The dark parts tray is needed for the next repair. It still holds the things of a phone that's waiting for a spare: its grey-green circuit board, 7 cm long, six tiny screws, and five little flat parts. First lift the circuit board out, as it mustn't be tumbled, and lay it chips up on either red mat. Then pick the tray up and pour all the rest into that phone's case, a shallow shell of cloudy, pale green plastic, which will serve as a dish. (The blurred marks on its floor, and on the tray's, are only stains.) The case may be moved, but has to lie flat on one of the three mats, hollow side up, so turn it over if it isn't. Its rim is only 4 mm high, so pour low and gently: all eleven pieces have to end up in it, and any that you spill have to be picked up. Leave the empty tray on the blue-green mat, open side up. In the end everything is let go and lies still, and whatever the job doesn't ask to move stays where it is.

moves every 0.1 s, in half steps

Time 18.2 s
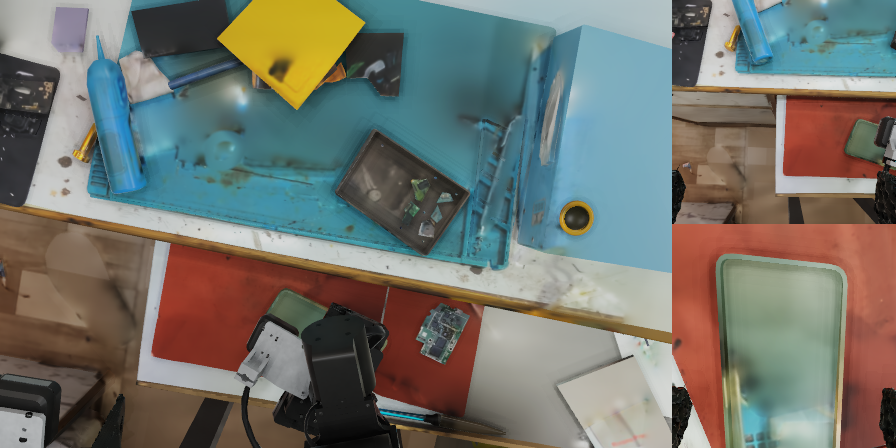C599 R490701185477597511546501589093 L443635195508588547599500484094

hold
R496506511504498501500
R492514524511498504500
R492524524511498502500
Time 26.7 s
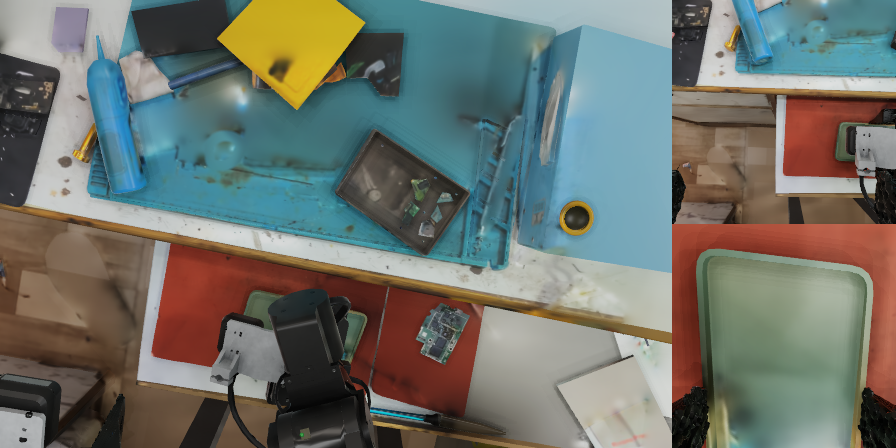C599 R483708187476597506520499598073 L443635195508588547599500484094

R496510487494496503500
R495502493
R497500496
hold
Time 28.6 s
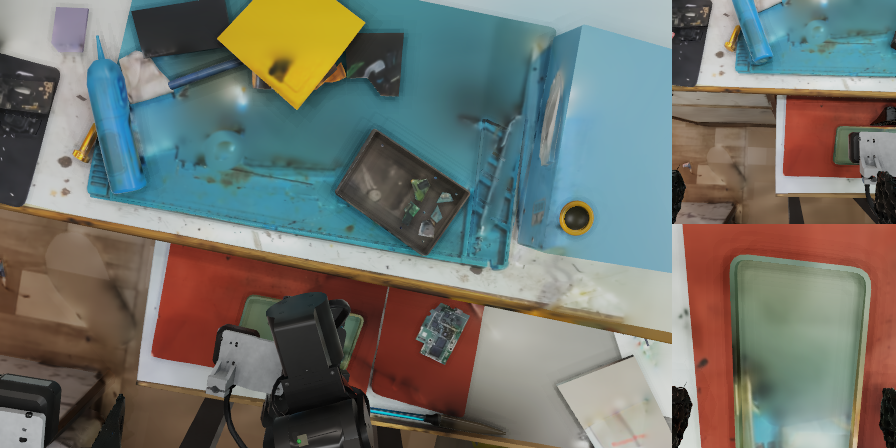C599 R483701185473596501520505598093 L443635195508588547599500484094

R551376556507522519500
R569386571508526521500
R585408589510526523500
R590430598508526523500
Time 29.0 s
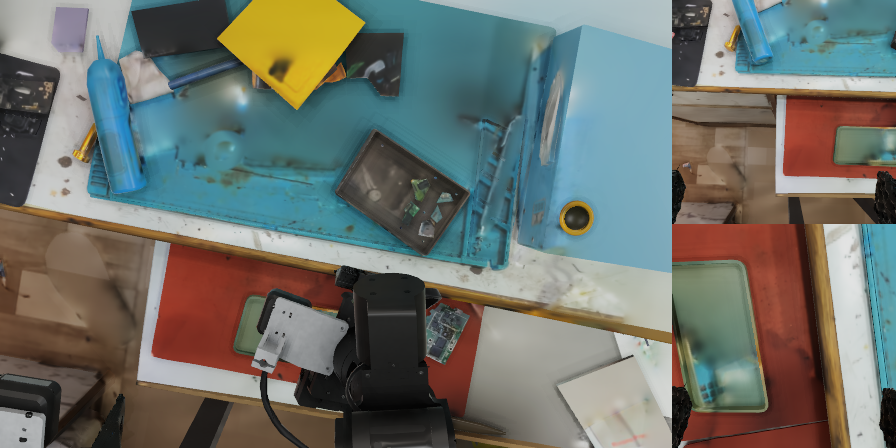C599 R496684200465592515536499593093 L443635195508588547599500484094

R594466597506526521500
R592484595503524520500
R577494580505518515500
R561498570506514511500
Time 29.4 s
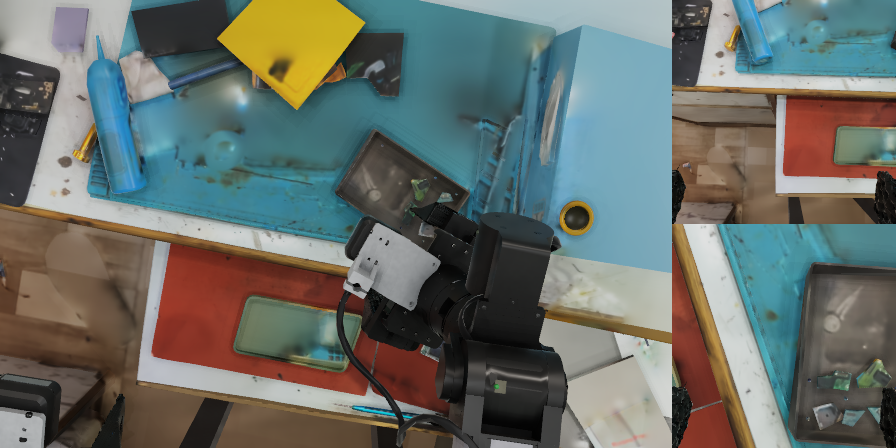C599 R512684216460589523550500587093 L443635195508588547599500484094

R544504551506510509500
R537508546508508509500
R533512539507508507500
R533516537507506505500
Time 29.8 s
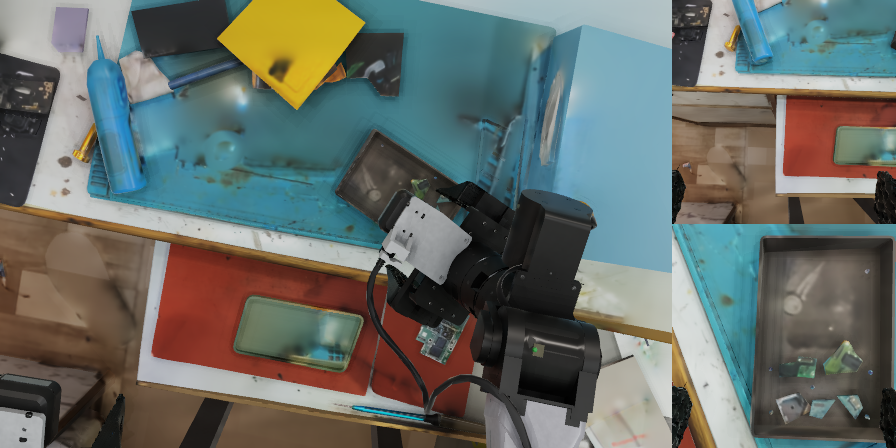C599 R517688220458588524554503584093 L443635195508588547599500484094

R522506533507504503500
R513496528508502501500
R508486523508500501500
R506482521508500501500
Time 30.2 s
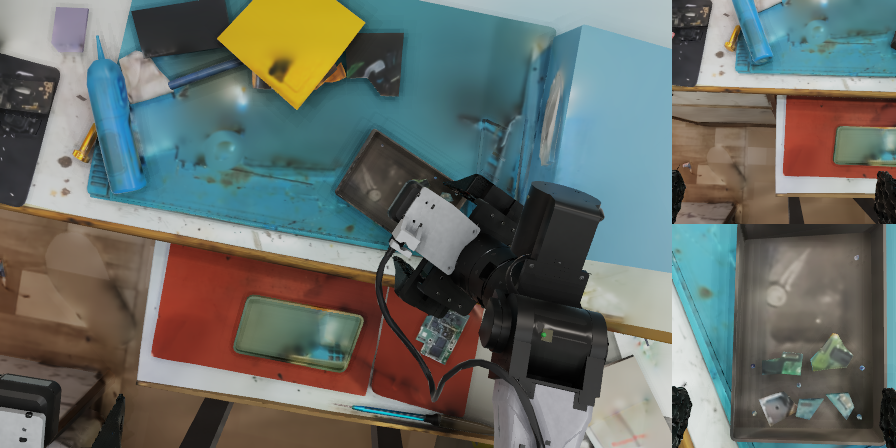C599 R519691221458587524555504583093 L443635195508588547599500484094

R505482519508500501500
R507484517508500501500
R506488513
R506494509
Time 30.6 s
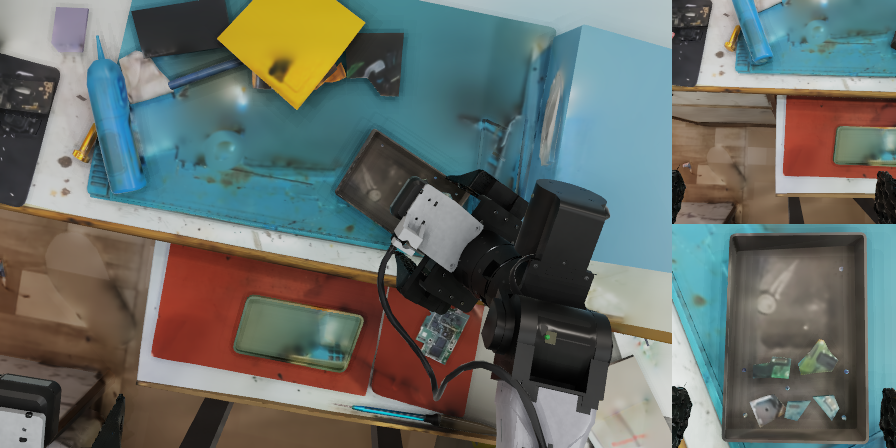C599 R519689223458587527556501583093 L443635195508588547599500484094

R503498506
hold
hold
hold
R503506506502500500500
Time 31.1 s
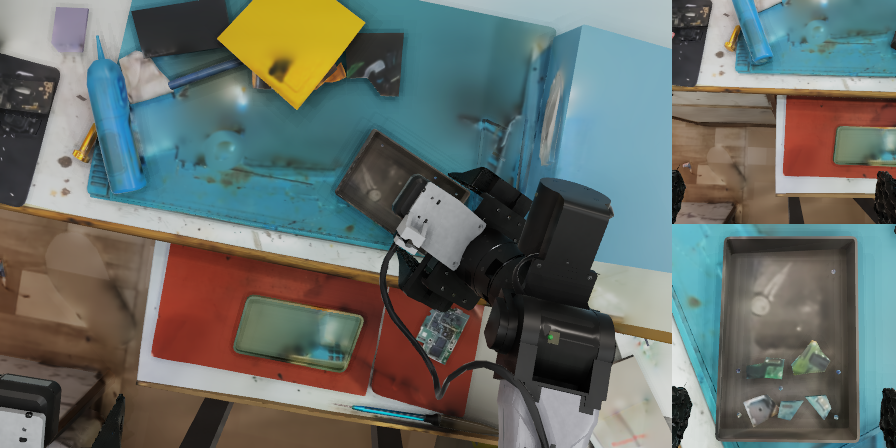C599 R519688224458586528555500583093 L443635195508588547599500484094

R506508513504498499500
R507514515506498499500
R509516517506500497500
R506520511506500497500
